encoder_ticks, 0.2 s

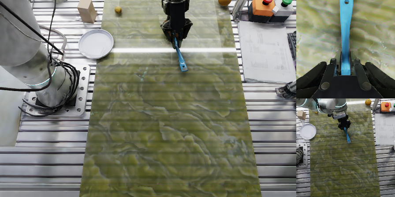R joints 54 -32 -10 124 -24 51 142, 471 196 22, 10 -39 -91, -97 -24 0, 15. Camera 362 -314 721, -1 36 -93, 100 1 -1
2658,1682,1935,3459,1773,2625,3661,15

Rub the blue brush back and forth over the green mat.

2658,1683,1935,3458,1774,2624,3660,54
